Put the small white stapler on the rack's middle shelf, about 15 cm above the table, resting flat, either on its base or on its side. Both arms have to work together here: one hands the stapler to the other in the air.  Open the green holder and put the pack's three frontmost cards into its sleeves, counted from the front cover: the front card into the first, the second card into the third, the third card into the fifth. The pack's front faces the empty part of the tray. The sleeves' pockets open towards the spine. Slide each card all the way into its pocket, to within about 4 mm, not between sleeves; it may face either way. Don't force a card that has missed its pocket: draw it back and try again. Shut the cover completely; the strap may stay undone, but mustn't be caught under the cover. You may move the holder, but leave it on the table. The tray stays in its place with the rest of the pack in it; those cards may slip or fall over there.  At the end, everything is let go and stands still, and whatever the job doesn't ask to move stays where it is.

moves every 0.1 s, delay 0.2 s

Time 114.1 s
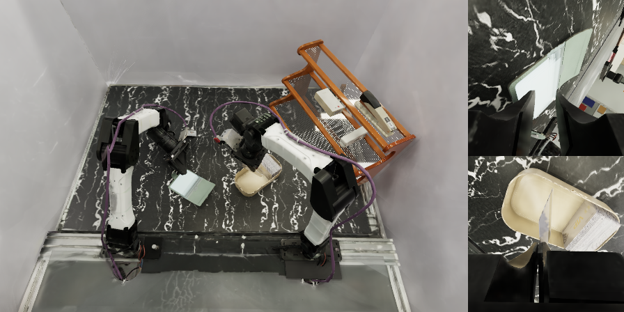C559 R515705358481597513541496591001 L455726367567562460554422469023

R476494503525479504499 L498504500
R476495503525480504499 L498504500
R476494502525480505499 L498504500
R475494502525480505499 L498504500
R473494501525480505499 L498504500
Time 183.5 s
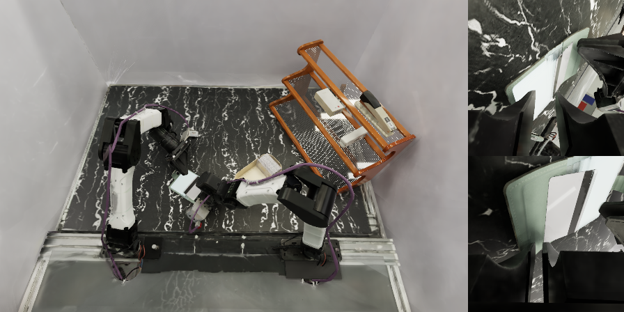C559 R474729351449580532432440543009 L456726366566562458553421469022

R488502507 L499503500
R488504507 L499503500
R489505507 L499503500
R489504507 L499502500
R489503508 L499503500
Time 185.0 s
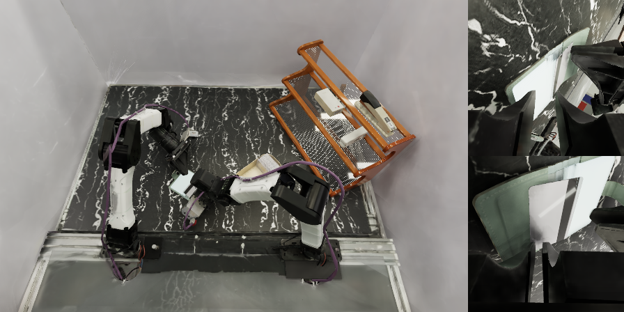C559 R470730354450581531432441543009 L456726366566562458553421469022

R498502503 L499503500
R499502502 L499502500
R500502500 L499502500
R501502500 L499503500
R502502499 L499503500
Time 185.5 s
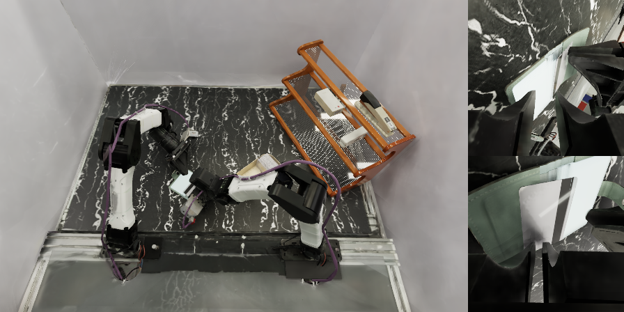C559 R468729355449580532432440542009 L456726366566562458553421469022

R502502499 L499503500
R502502499 L499502500
R502502499 L499503500
R502502499 L499502500
R502502499 L499503500
R502502500 L499503500
R501497500 L499502500
R500492500 L499503500
R499487499498504501500 L499502500
R499483498496508502500 L499503500
R499479496492514505500 L499503500
R498475494490517507500 L499502500
R497471494489520509500 L499503500
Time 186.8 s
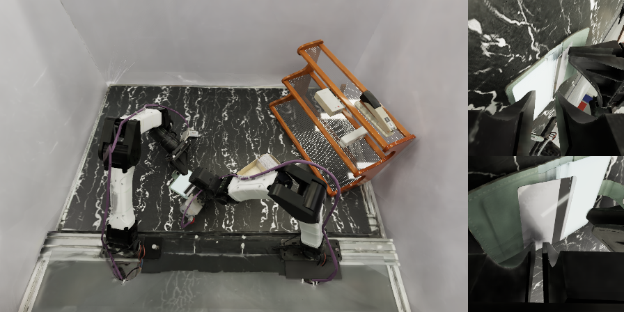C559 R469729355451581531434442547009 L456726366566562458553421469022

R496468493489521511500 L499503500
R495469494492516510500 L499502500
R495471495496511508500 L499502500
R495473497499506506500 L499502500
R494473498501504506500 L499502500
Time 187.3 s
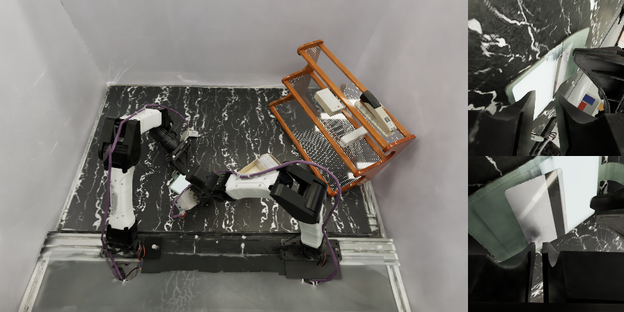C559 R470728353453583531449446567009 L456726366566562458553421469022

R493473498502502506500 L499503500
R492472499502501506500 L499502500
R492474499502501506500 L499502500
R494481501502501504500 L499502500
R498493501 L499503500
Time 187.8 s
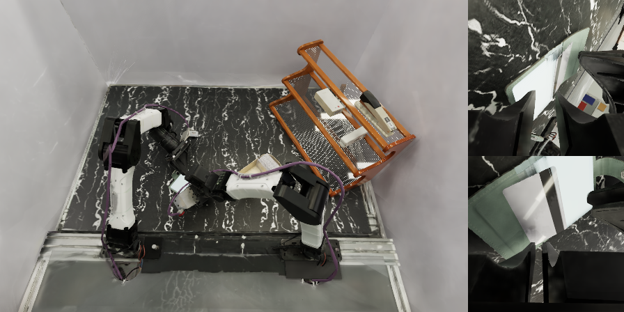C559 R468721353450580533453443567009 L456726366566562458553421469022

R502504500 L499503500
R503507499 L499502500
R502506499 L499502500
R501506499 L499503500
R501506499 L499503500
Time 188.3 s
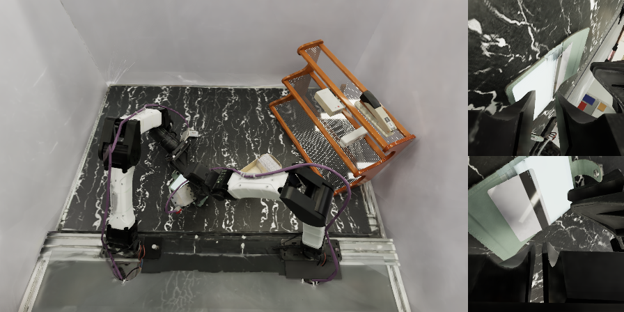C559 R468720353449579534454442567009 L456726366566562458553421469022

R501506499 L499502500
R501506499 L499502500
R501505500 L499503500
R501505500 L499502500
R501505500 L499502500
R501505500 L499503500
R501503500 L499503500
R500500498496506503540 L499503500
R499499497492512506540 L499502500
R499498495488518508540 L499503500
R498496495487521509540 L499502500
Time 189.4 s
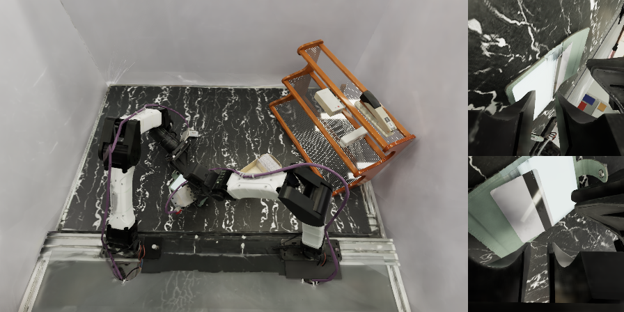C559 R468721353450580534456443570047 L456726366566562458553421469022

R496495494486523510540 L499502500
R495492495486524511525 L499503500
R495492496486524511505 L499503500
R495493496485525511500 L499503500
R495494497485525511500 L499502500
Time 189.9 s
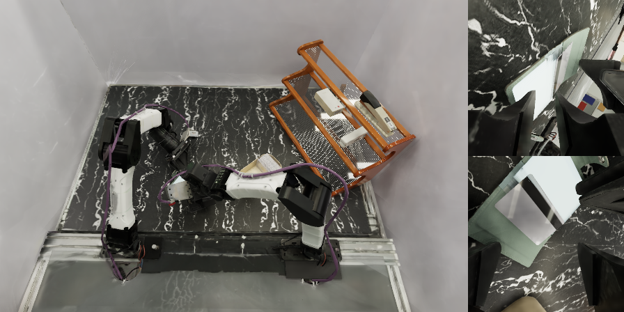C559 R468721351451580534482452586091 L456726366566562458553421469022

R495496498485525511500 L499502500
R495498499486525510500 L499503500
R495499501486525510500 L499503500
R494499502486525510500 L499503500
R494499503486525511500 L499502500
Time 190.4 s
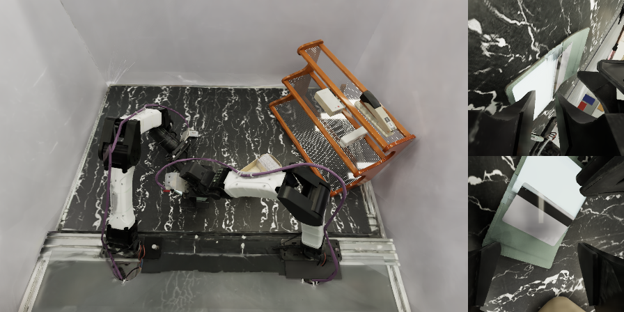C559 R468722349452581534511467594091 L456726366566562458553421469022

R494499503486525511500 L499502500
R494499505486526511500 L499503500
R493499507487525511500 L499503500
R493499508488524511500 L499502500
R494497508492518509500 L499502500
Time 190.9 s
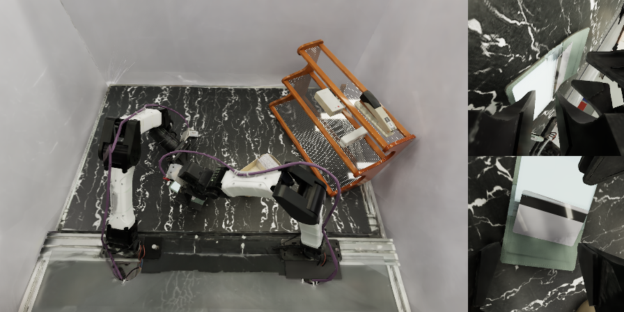C559 R467725347453582534542486590091 L456726366566562458553421469022

R494497509493515508500 L499503500
R493498510495513508500 L499503500
R492499510495512508500 L499503500
R492497510497509507500 L499502500
R492494509499506506500 L499503500
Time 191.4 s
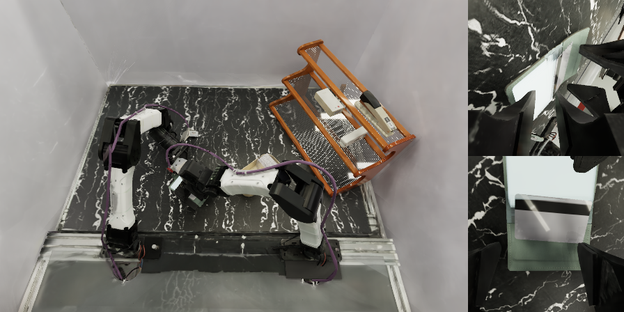C559 R467728347455583534555496583091 L456726366566562458553421469022

R492492509500504505500 L499503500
R492492509501503505500 L499503500
R493491509501502505500 L499502500
R493491509502502505500 L499502500
R493492508502501504500 L499503500
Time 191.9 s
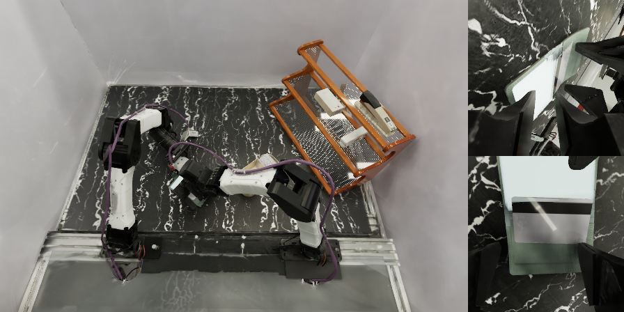C559 R466728348455582534559499581091 L456726366566562458553421469022

R494493506501501503500 L499503500
R495494503 L499502500
R497497502 L499502500
R500500500 L499502500
R502501499 L499503500
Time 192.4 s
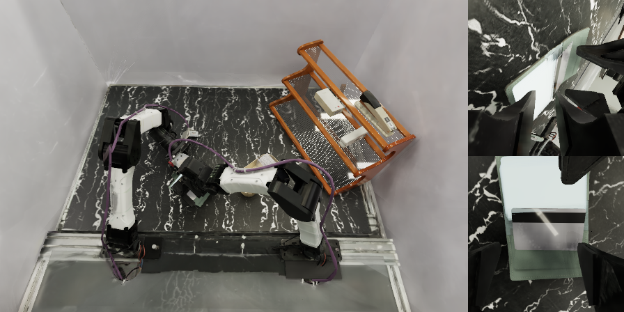C559 R464726350453580536560500580091 L456726366566562458553421469022

R502501499 L499502500
R502502499 L499502500
R502502499 L499502500
R502501499 L499503500
R502501499 L499503500
R502501499 L499503500
R502501499 L499502500
R501501499 L499503500
R501503502 L499502500
R501504505 L499502500
R501505508 L499502500
R500506509 L499503500
R498504507 L499503500
R496503504 L499503500
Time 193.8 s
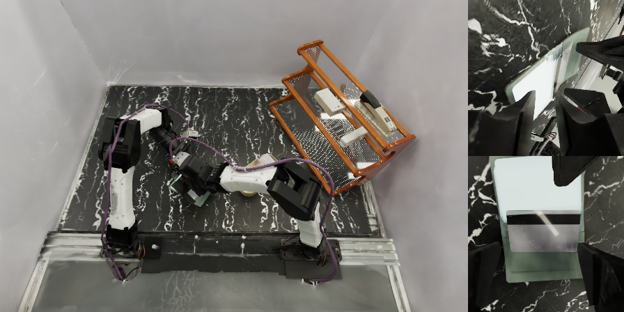C559 R466728351454581536562500579091 L456726366566562458553421469022

R494502502501497501500 L499502500
R494503502502497501500 L499503500
R493505502502497501500 L499503500
R494503502502498502500 L499502500
R495502502502498501500 L499503500
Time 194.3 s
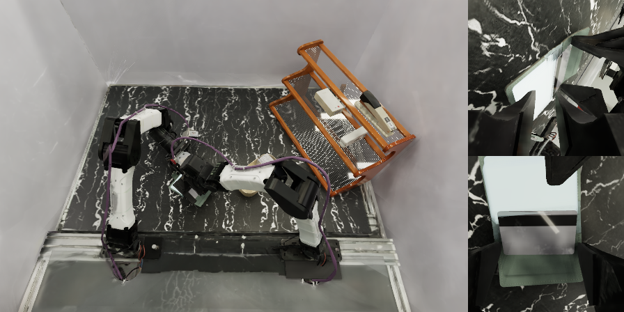C559 R466729352454582536562500579091 L456726366566562458553421469022

R495502502 L499502500
R496503501 L499502500
R497502501 L499502500
R497501501 L499503500
R497501501 L499502500
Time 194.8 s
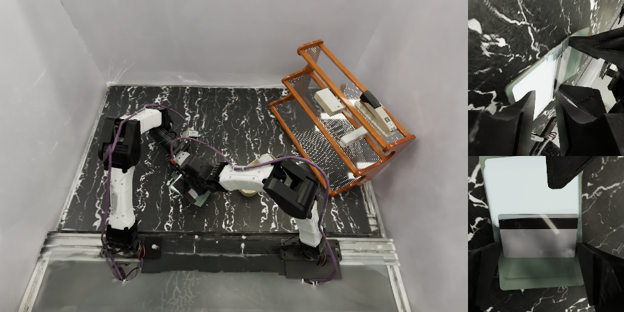C559 R465730352454581536561500579091 L456726366566562458553421469022

R498501500 L499502500
L499503500
L499502500
L499502500
L499503500
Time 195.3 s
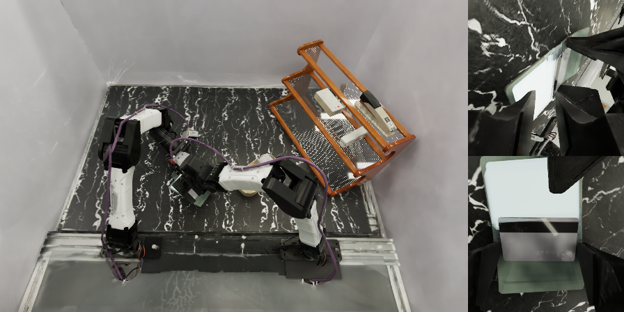C559 R465730353453581536560500580091 L456726366566562458553421469022

L499503500
R501500500500500500491 L499502500
R501500501500500500491 L499502500
R501500501500500500492 L499503500
L499503500
L499502500
L499503500
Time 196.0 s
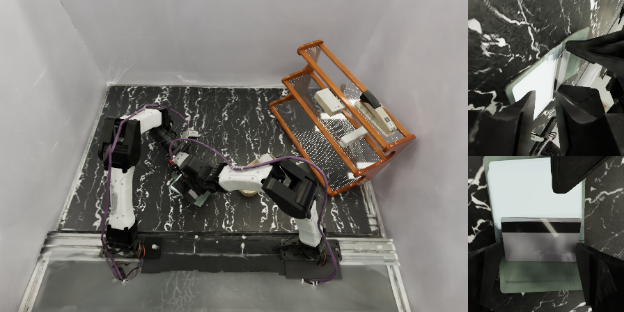C559 R464730352452581535560500580085 L456726366566562458554421469022

R501500501500500500507 L499502500
L499502500
L499503500
L499503500
L499503500
L499503500
L499502500
L499502500
L499503500
L499503500
L499502500
L499502500
L499502500
R501500500500501500490 L499503500
L499503500
R501500500500501500504 L499502500
L499502500
L499502500
L499503500
L499503500
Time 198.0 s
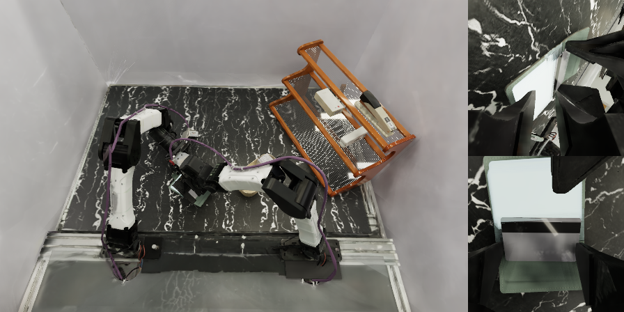C559 R464730352452580536560500580085 L456726366566562458554421469022

L499502500
L499503500
L499502500
L499502500
L499502500
L499502500
L499502500
L499503500
L499502500
L499502500
L499502500
R500500500499500498508 L499503500
R500500499499500497500 L499503500
R499499499498500496500 L499502500
R499499498497500495500 L499502500
R498499498496500494500 L499502500
R496499497496499495500 L499502500
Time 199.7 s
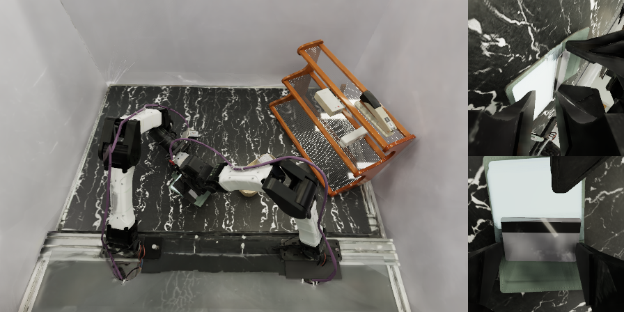C559 R465730352454581536561499580085 L456726366566562458554421469022

R495499496496498495500 L499502500
R495499496496498495500 L499502500
R494499495496498495500 L499502500
R494499495495498495500 L499503500
R494499495496498496500 L499502500
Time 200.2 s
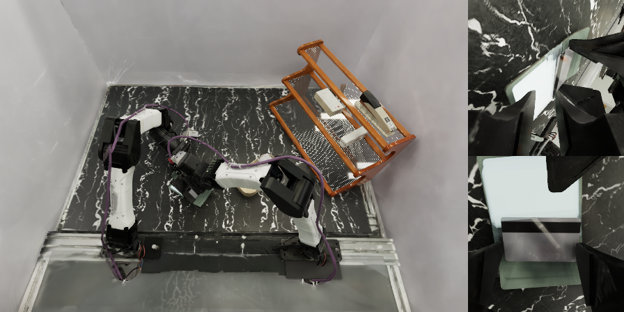C559 R465729353459585534562499579085 L456726366566562458554421469022

R494499495497497498500 L499502500
R494500495498497499500 L499502500
R494500496498497499500 L499503500
R494500495498497499500 L499502500
R494500495498497500500 L499502500
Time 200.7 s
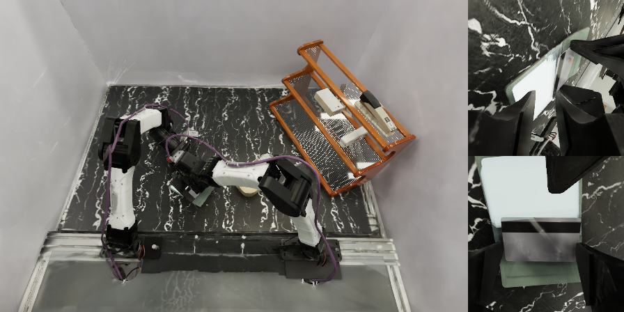C559 R465729352461586532562498578085 L456726366566562458554421469022

R494500495499497500500 L499503500
R495500496499497501500 L499502500
R495500497 L499502500
R496500498 L499503500
R496500498 L499503500
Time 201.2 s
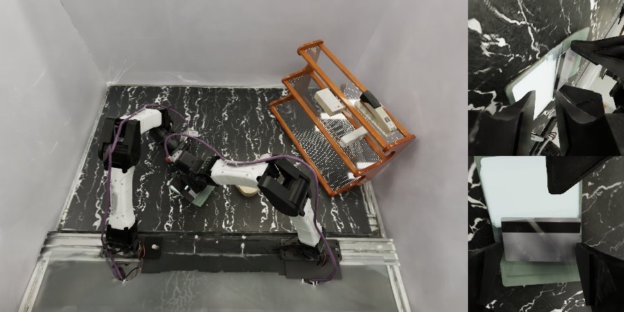C559 R465729353463587531562498579085 L456726366566562458554421469022

R496500498 L499502500
R496500499 L499503500
R496500499 L499502500
R497500499 L499502500
R497500499 L499503500
R497500499 L499502500
R497499499 L499502500
L499502500
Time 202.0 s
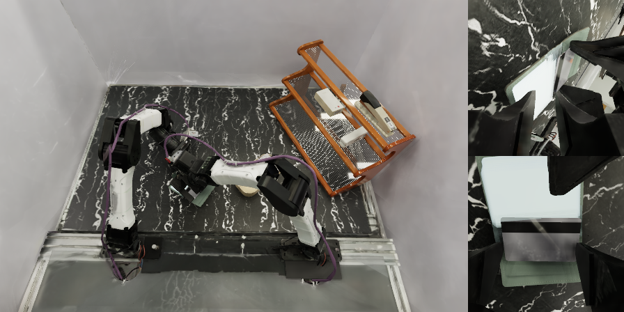C559 R465729352462587530561499579085 L456726366566562458554421469022

L499502500
L499502500
L499502500
L499503500
L499503500
L499502500
L499502500
L499503500
L499502500
R500499499 L499503500
R499499498 L499502500
R498499498 L499503500
R500499500 L499502500
R499500501 L499502500
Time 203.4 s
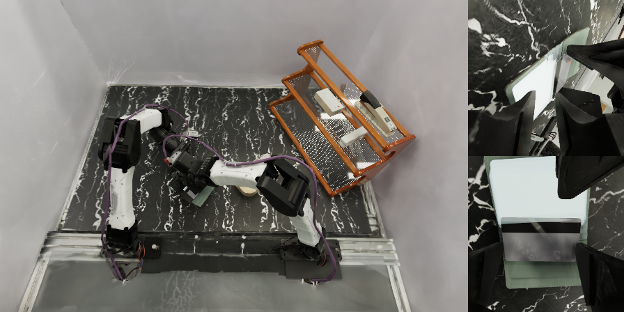C559 R463729352461587530560499580085 L456726366566562458554421469022

R498500501 L499502500
R497500502499500500500 L499502500
R496500503 L499503500
R497500502 L499502500
R499500502 L499502500
L499502500
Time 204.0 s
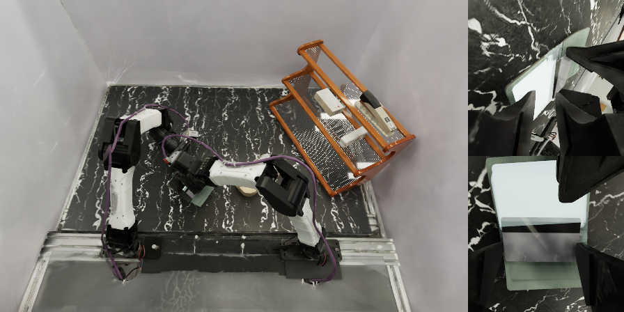C559 R462729352460587531560499580085 L456726366566562458554421469022

L499502500
L499502500
L499502500
R502501500 L499502500
R502501500 L499502500
R502501500 L499502500
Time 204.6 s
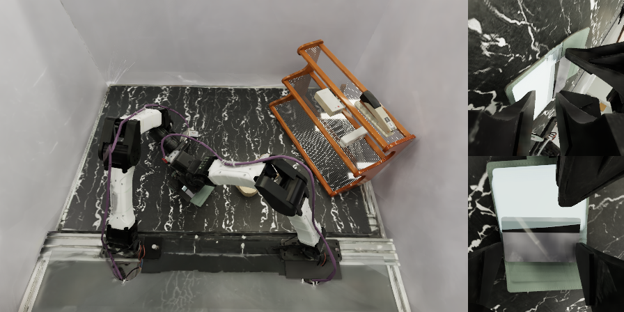C559 R462729353461587531560499580085 L456726366566562458554421469022

R502501500 L499502500
R502501500 L499502500
R502501499 L499503500
R502501499 L499502500
R500501500500499499500 L499502500
R499501501 L499502500
R497501502500498499500 L499502500
R496501503 L499502500
R495501504 L499502500
R495501504500498500500 L499502500
R494501505 L499502500
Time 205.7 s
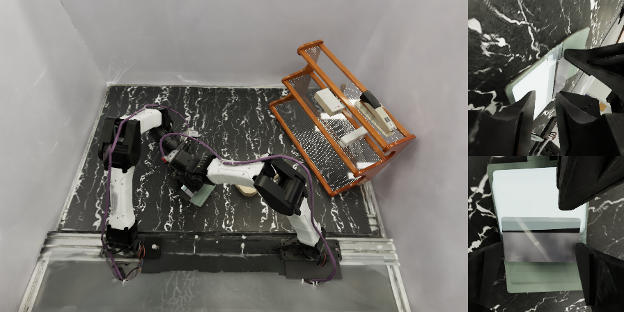C559 R461729353461587529559499581085 L456726366566562458554421469022

R492501505 L499502500
R493501504 L499502500
R493501504501498502500 L499502500
R494500504502499502500 L499502500
R494500503502499502500 L499502500
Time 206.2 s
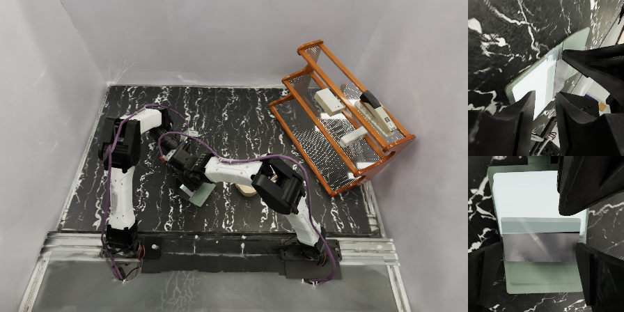C559 R461729353462588528558499582085 L456726366566562458554421469022

R494500503 L499502500
R495500503 L499502500
R495500504 L499503500
R495500503 L499502500
R495500503 L499502500
R496499502 L499502501
R497499503 L499502500
R498499503 L499502500
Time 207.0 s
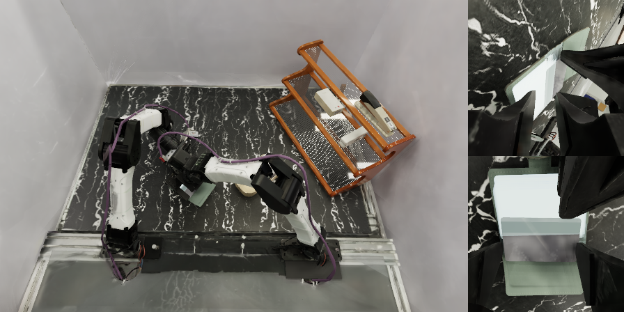C559 R460729354461588528557499582085 L456726366566562458554421469022

R498499502 L499503500
L499502500
L499502500
L499502500
R501500501500500500514 L499502500
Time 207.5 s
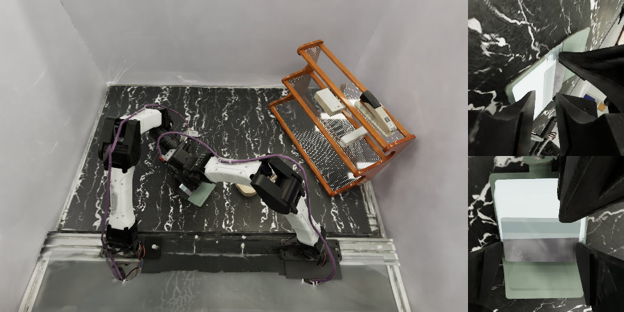C559 R459729354460587529557499582085 L456726366566562458554421469022

R500499501500500500507 L499502500
R500500500500500500506 L499503500
L499502500
L499502501
L499502500
L499502500
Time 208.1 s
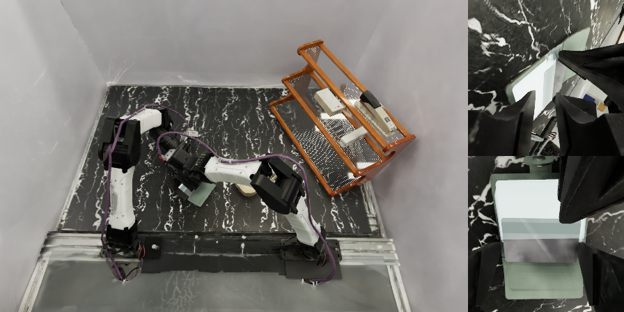C559 R459729354460587529557499582091 L456726366566562458554421469022

L499502500
L499502500
L499502500
L499502500
L499502500
L499502500
L499502500
L499502501
L499502501
L499502500
L499502500
L499502500
R504496498500500501500 L499502500
R508492495501499503500 L499502500
R512491492503499505500 L499502501
R515490490504499506500 L499502500
R517489490504499506500 L499502500
R511487493503499504500 L499502500
R511489493503499503500 L499502500
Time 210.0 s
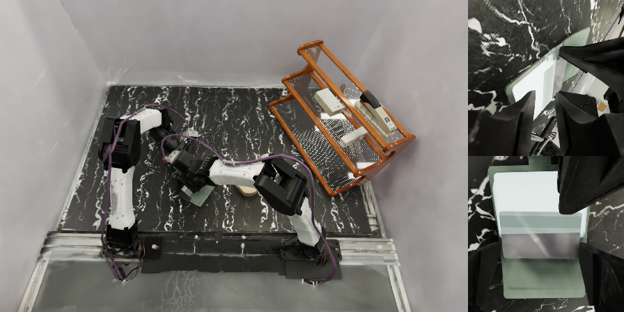C559 R462729353455584531557500582091 L456726366566562458554421469022

R511492492503498502500 L499502500
R516496490502498501500 L499502501
R518496489502498500500 L499502501
R515494490503498501500 L499502501
R512493491502498500500 L499502500
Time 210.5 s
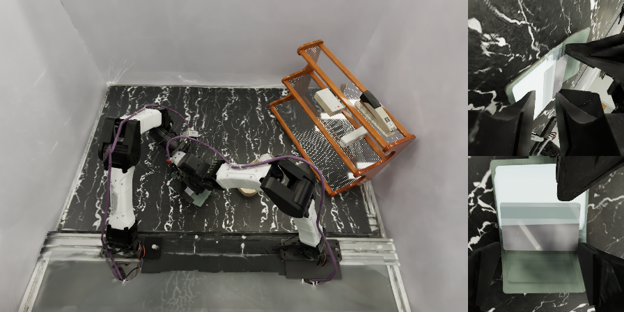C559 R463729352452581533558501582091 L456726366566562458554421469022

R510493493 L499502500
R508493494 L499502501
R509494494 L499502501
R510494493501498498500 L499502500
R510495494501498498500 L499502500
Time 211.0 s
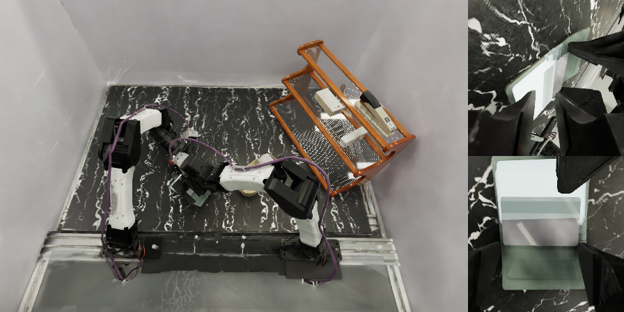C559 R464729351450580534557501582091 L456726366566562458554421469022

R509498495501499497500 L499502500
R507502497500499497500 L499502500
R507507498500499496500 L499502500
R506507499500499496500 L499502501
R505506500 L499502500
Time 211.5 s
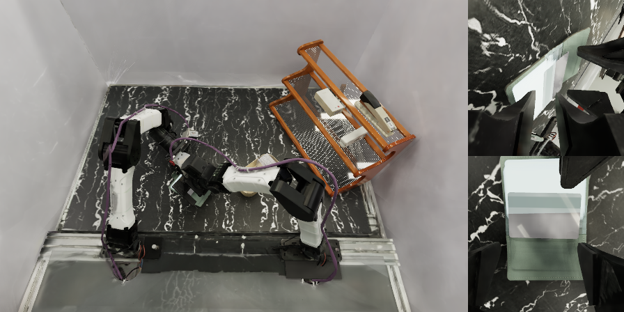C559 R465726350449579534556501583091 L456726366566562458554421469022

R502503501 L499502500
R501502501 L499502501
R500502501 L499502501
R499502501 L499502500
R499502501 L499502500
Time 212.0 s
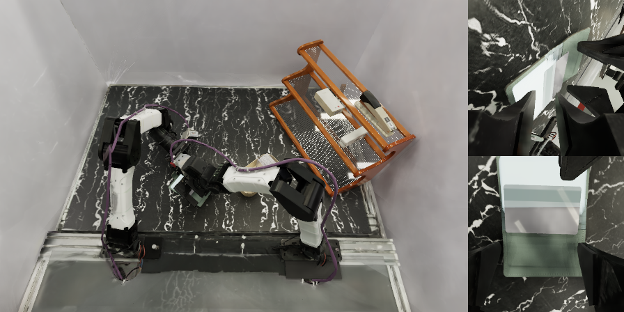C559 R466727350451580534556499583091 L456726366566562458554421469022

L499502500
L499502500
L499502501
L499502501
L499502500
L499502500
R499502500500501500460 L499502501
R500502500500501500460 L499502500
R499502500500501500460 L499502501
R499502500500500501487 L499502500
R499504500500500501491 L499502500
R498504501 L499502501
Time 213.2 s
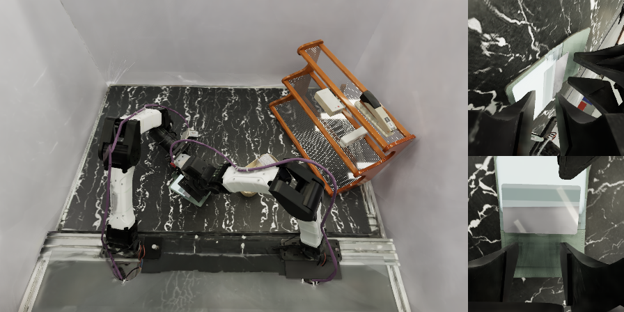C559 R467727350452581534556499583041 L456726366566562458554421469022

R497506501 L499502501
R497507501 L499502500
R497505501 L499502500
R498502501 L499502501
R498500500 L499502501
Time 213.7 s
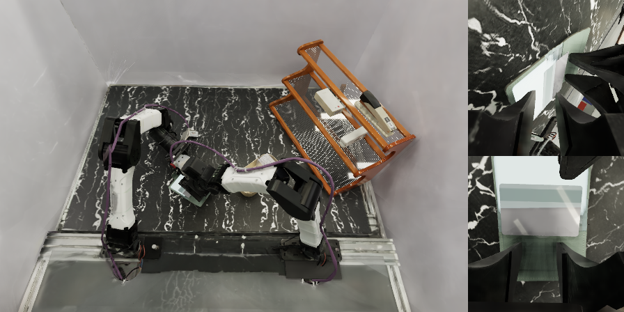C559 R466729350452581533556499583040 L456726366566562458554421469022

L499502500
L499502501
L499502500
L499502501
L499502500
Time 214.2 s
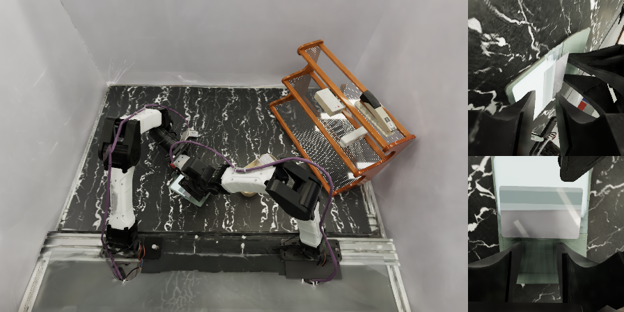C559 R466730350451581534556499583040 L456726366566562458554421469022

L499502500
L499502501
L499502501
L499502501
L499502501
R498499501 L499502501
R496499502 L499502501
R494499503 L499502501
R492499504 L499502500
R489499506 L499502501
R487498507 L499502501
R487498508 L499502501
